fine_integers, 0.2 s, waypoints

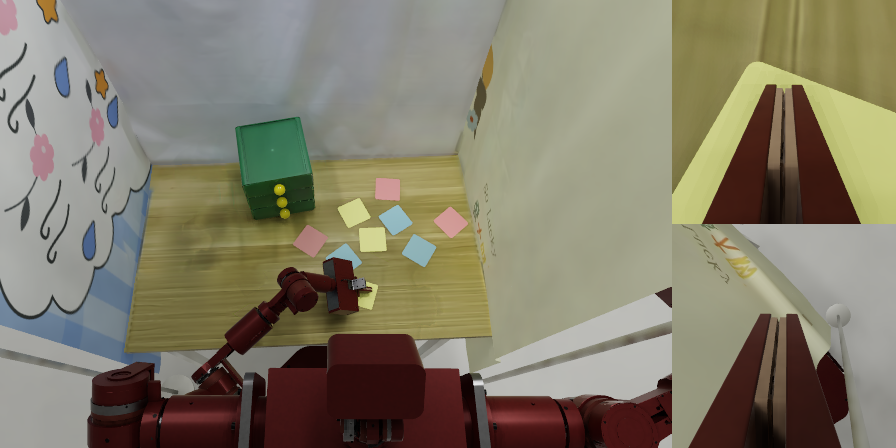R 264 -483 489, 29 1 -96, -65 -73 -21, 0. L 353 -50 19, 10 -71 -70, -99 -13 -1, 0. Camera -1 53 1313, 40 -1 -92, 0 -100 1
26387,-48339,48940,-27843,11028,-4001,0,35346,-4962,1874,18735,-16567,8001,0

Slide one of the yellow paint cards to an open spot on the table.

26390,-48338,48951,-27852,11010,-3983,0,32670,-1177,1662,19267,-17268,6925,0
